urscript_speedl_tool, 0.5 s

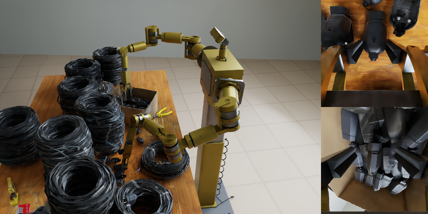R -255 1194 1849, 6 93 -37, 31 34 89, 77. L -234 1310 1243, -24 97 -3, -9 1 100, 47. Camera 1326, 0 56 83, 100 0 0

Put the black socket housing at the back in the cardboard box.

speedl(in_tool([-0.092, -0.085, -0.068, 0.17, -0.15, -0.01]), a=5) # right
rq_move(1) # right
speedl(in_tool([-0.020, 0.068, -0.155, -0.21, -0.07, 0.06]), a=5) # left
rq_move(171) # left
